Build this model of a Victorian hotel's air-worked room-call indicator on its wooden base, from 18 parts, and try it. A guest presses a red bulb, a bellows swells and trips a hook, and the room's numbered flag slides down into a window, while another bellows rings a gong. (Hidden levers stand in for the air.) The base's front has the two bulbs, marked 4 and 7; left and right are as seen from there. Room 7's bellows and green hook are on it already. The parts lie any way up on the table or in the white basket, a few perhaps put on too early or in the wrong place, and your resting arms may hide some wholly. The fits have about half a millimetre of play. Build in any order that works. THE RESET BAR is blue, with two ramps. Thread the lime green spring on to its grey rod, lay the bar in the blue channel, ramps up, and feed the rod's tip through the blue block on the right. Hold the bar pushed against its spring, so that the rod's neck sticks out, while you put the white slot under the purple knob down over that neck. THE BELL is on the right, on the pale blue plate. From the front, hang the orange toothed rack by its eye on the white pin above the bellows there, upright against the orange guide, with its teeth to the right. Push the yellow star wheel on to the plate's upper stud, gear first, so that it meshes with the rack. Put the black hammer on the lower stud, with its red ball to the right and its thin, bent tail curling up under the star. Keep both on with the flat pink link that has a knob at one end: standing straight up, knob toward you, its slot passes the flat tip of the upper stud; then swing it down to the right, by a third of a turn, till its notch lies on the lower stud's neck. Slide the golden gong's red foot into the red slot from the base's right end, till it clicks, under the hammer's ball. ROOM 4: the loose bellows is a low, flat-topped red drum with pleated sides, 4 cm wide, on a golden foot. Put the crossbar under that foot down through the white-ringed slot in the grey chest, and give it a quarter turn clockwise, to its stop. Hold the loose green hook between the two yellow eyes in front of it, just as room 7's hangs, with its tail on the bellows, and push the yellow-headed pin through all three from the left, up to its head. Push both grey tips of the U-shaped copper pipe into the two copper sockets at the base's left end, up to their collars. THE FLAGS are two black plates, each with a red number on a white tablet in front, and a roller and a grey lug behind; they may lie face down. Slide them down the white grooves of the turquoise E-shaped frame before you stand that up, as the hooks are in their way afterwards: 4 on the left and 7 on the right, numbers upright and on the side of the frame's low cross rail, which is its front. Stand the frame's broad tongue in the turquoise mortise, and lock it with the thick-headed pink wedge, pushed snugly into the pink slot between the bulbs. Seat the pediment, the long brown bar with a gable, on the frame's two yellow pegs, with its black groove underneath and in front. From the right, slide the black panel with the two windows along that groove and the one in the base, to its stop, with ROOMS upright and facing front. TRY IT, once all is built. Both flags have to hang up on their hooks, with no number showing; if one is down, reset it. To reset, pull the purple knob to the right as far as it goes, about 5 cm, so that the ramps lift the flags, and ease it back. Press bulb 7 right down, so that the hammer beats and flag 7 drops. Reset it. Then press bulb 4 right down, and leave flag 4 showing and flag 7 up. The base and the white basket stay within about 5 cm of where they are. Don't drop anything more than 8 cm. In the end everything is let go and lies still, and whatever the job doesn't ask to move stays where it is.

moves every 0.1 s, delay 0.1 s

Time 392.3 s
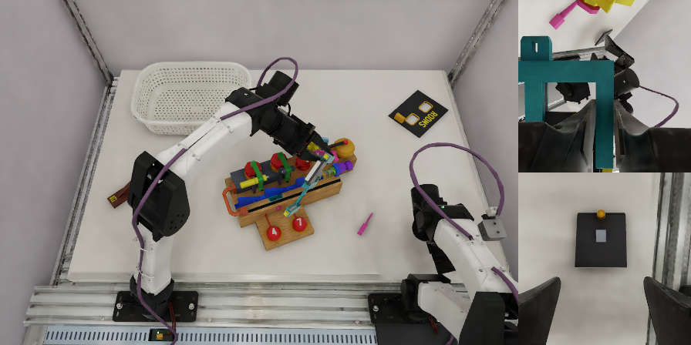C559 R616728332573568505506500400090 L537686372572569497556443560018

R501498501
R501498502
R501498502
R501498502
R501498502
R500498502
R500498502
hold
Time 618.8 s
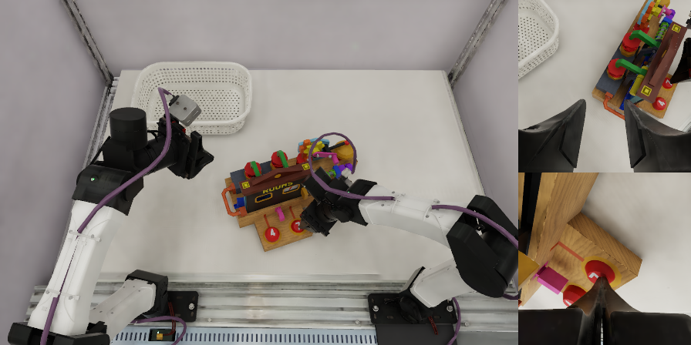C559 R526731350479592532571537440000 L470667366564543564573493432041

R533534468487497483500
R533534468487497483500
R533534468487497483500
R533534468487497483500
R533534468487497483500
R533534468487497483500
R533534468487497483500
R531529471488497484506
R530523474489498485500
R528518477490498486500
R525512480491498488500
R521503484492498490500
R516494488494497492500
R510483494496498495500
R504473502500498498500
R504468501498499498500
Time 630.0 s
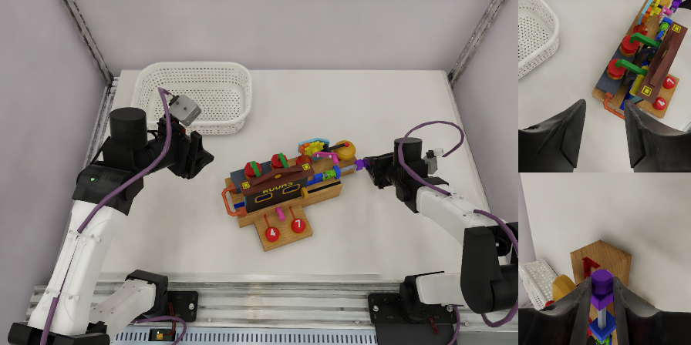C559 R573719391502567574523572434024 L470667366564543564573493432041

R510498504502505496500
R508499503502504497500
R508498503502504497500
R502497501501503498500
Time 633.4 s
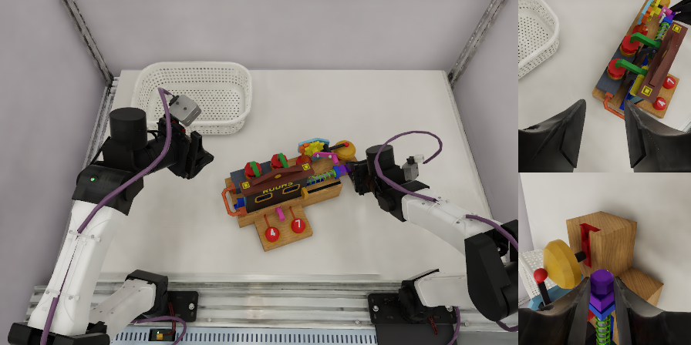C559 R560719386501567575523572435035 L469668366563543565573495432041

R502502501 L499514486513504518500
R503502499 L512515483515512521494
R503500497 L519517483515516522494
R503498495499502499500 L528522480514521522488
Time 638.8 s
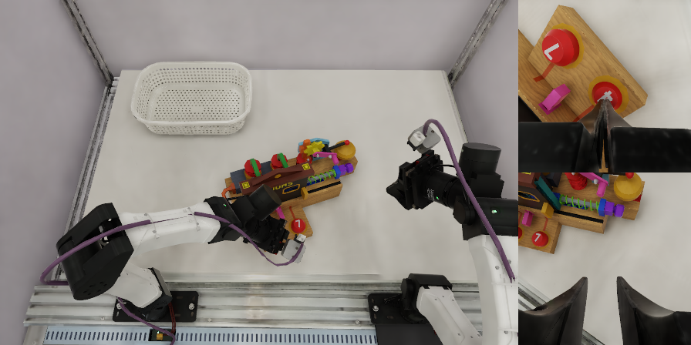C559 R570682354453557567584505554033 L507729341556582508460536416000

L466541470486500518500
L466541470486500518500
L466541470486500518500
L466539470487499518500
L466539470487499518500
L466539470487499518500
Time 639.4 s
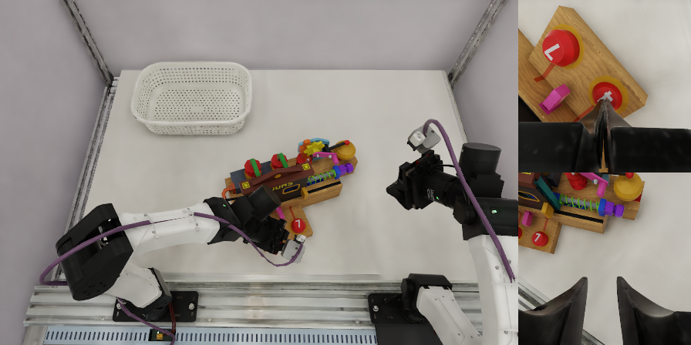C559 R570682354453557567584505554033 L508729341557582508460537416000

L465540471486499518500
L465540471486499518500
L465540471486499518500
L465540471486499518500
L465540471486499518500
L466534474487499517500
L468528477488498516500
L470523479489498514500
L472518481490498513500
L476508485491498511500
L480499489493498509500
L485487494495498506500
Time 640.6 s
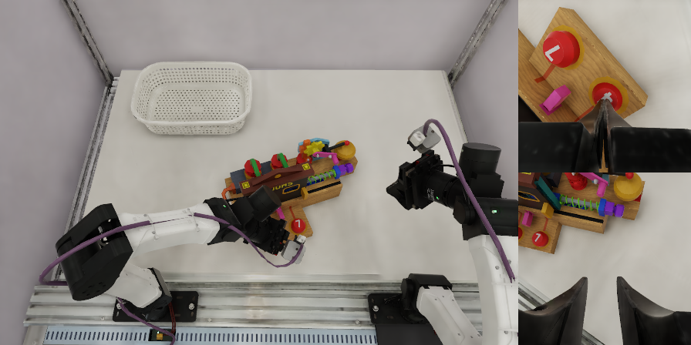C559 R570682354453557567584505554033 L508728341557582508459537416000

L491479498497499503500
L493474498496498503500
L496468500496497503500
L505461484492495503500
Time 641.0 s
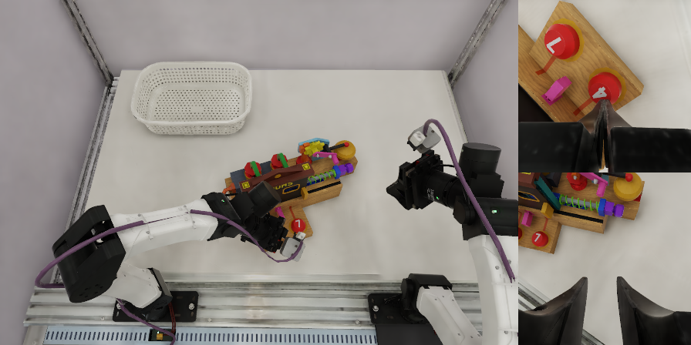C559 R570682354453557567584505554033 L506724341553584506459532415000

L509460467488494505500
L494472443482489511500
L477484428479484517500
L450489438481472520500
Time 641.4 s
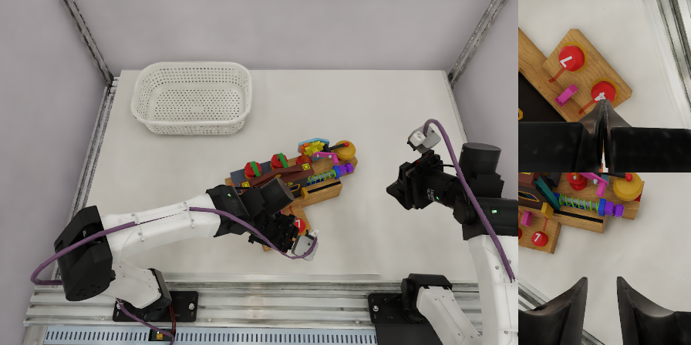C559 R570682354453557567584505554033 L510714328550587497460520411000

L434482454486463519500
L435463488492455508500
L440453511495452500500
L450444531497453490500
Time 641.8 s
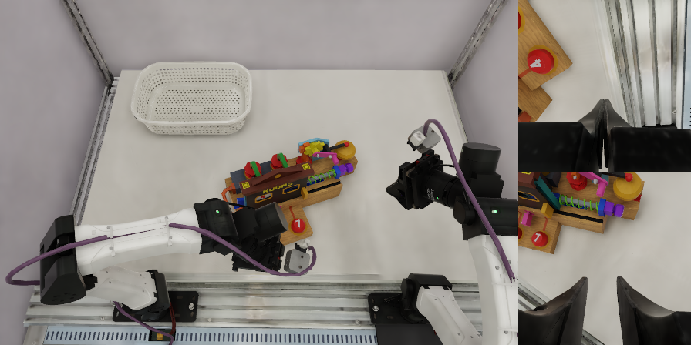C559 R570682354453557567584505554033 L494708319541591501489505401000

L459436541499455483500
L464431545502460476500
L466430544503465471500
L457441545506467470500
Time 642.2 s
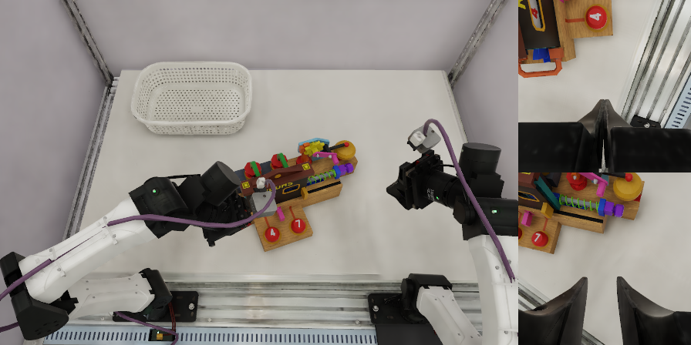C559 R570682354453557567584505554033 L482689335555580525537504407000

L451451546509467471500
L445472540510468477500
L446489535511470483500
L454507523507476490500
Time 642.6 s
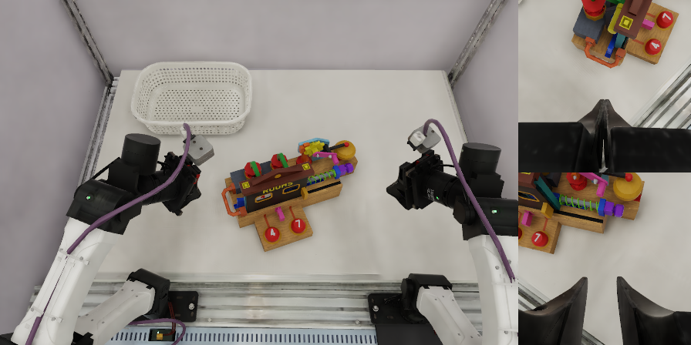C559 R570682354453557567584505554033 L462679350554562556574497433000

L462512516504481493500
L480504509504490496500
L493498505504497498500
L502494503504502499500
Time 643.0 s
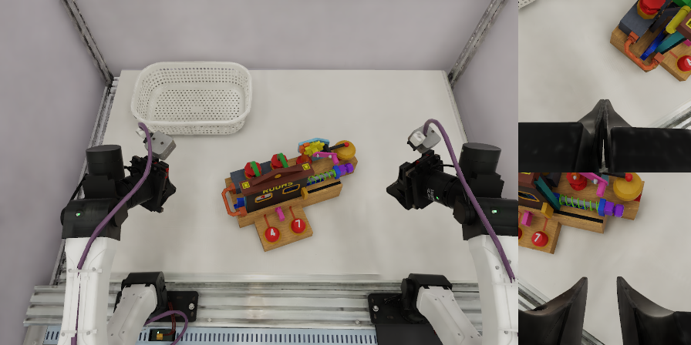C559 R570682354453557567584505554033 L451684354545559567585493449000

L504494502504503499500
L503495501503502500500
L502495501503501500500
L501497501
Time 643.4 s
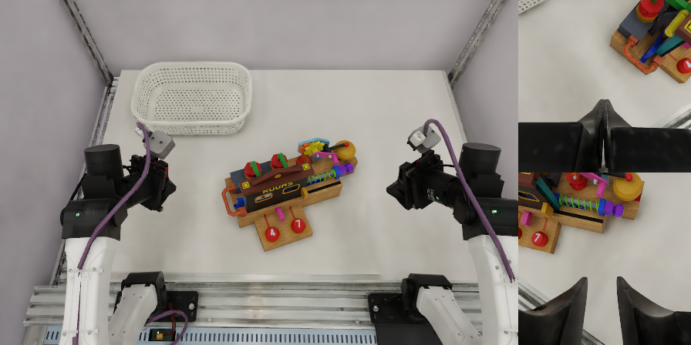C559 R570682354453557567584505554033 L452683354547558567585493447000

L501498500
hold
hold
hold
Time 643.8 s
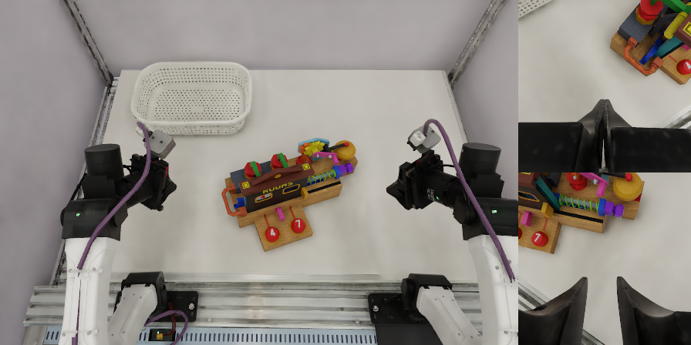C559 R570682354453557567584505554033 L452682354547557567584494446000

hold
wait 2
L499501500500500500540
L499501500500500500540
L499501500500500500540
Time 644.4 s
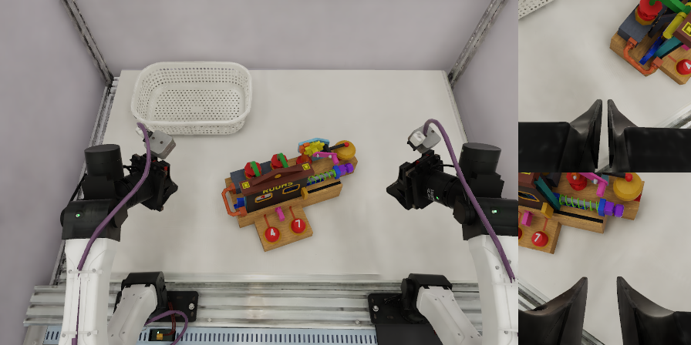C559 R570682354453557567584505554033 L452682354547557567584494446038

L500500500500500500516
L500500500500500500513
L500500500500500500506
hold
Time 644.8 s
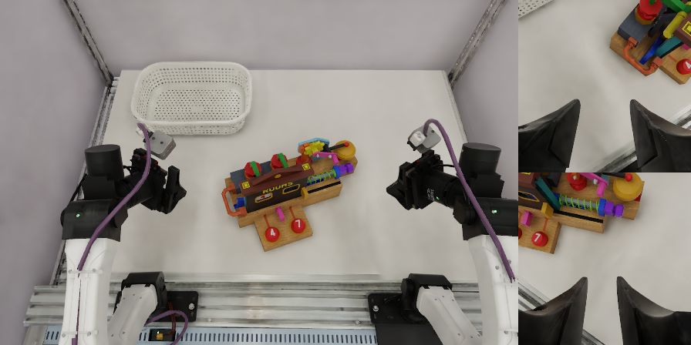C559 R570682354453557567584505554033 L452683354547557567584494446054

hold
hold
hold
hold
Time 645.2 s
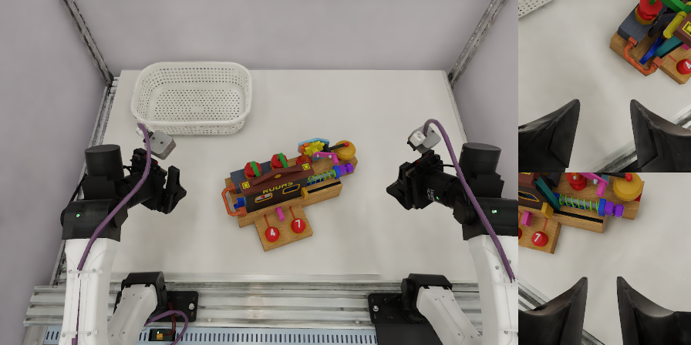C559 R570682354453557567584505554033 L452683354547557567584494446054

hold
hold
hold
hold
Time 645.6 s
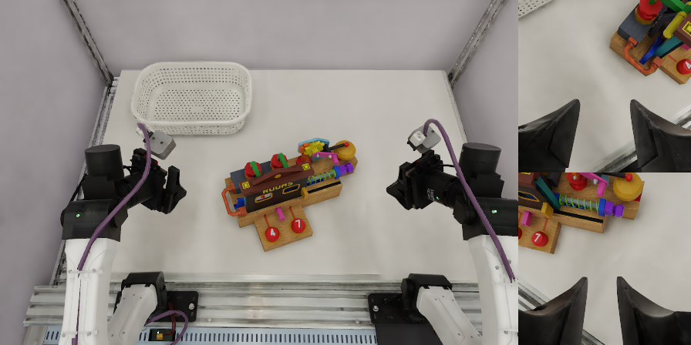C559 R570682354453557567584505554033 L452683354547557567584494446054

hold
hold
hold
hold
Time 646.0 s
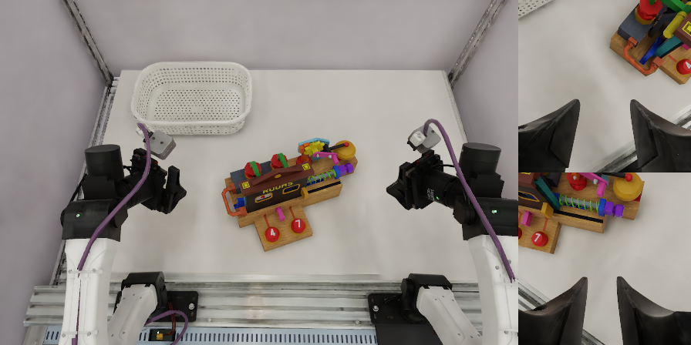C559 R570682354453557567584505554033 L452683354547557567584494446054

done
